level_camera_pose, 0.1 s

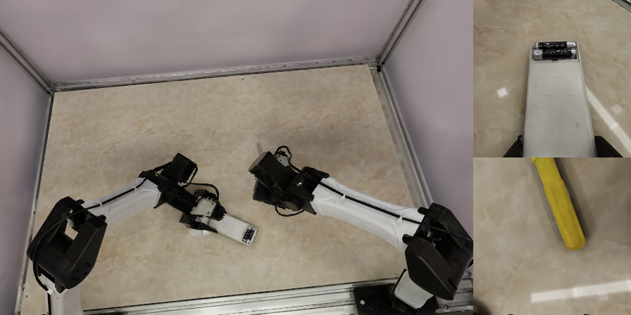R 63 827 250, -25 93 27, 93 31 -21, 39. L -69 879 184, 73 60 -33, -41 -1 -91, 53. Camera 896, -2 92 39, 100 2 0
R516707313475593527593531479039 L483720296573560467459499409053

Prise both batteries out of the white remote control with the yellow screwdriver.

R510703306474596509591527470040 L483720296573560467459499409040
